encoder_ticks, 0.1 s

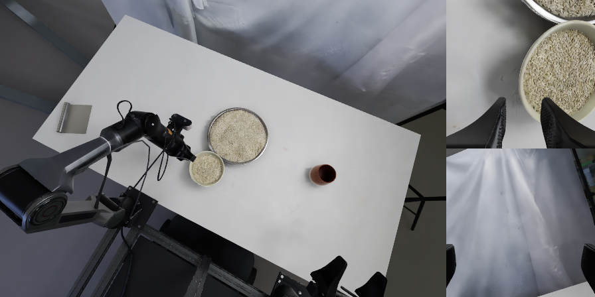R joints 0 1 -1 9 -14 9, 172 -309 321, 93 -4 35, 8 -94 -32, 100. L joints -6 94 -50 -29 53 17, 261 183 99, 3 -37 -93, -15 -92 36, 25. Camera 168 -2 786, 24 12 -96, 44 -90 0
2052,2057,2036,2156,1888,2153,100,1976,3113,1484,1724,2657,2238,25

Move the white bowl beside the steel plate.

2052,2057,2036,2156,1888,2153,100,1968,3116,1491,1715,2648,2241,24
